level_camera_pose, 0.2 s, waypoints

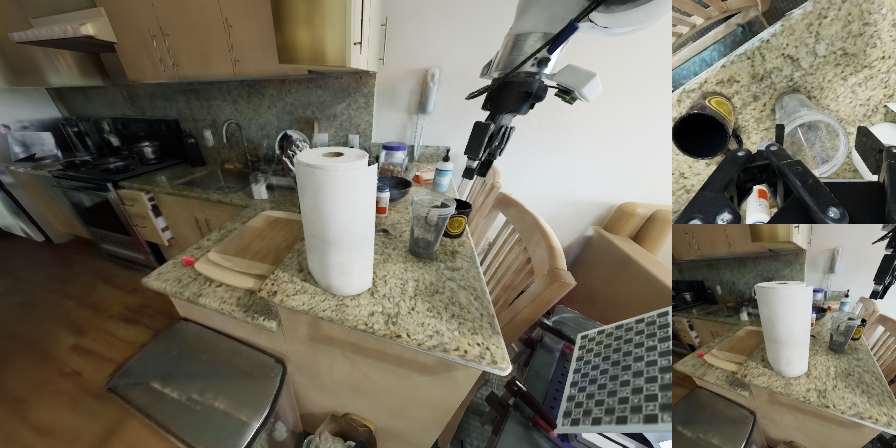R 286 151 436, -13 99 -3, -78 -13 -61, 61. Camera 384, -1 52 85, 100 2 0
R571538359487599497422487439061

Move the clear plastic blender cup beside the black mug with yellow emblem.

R569543371491600496421491439052
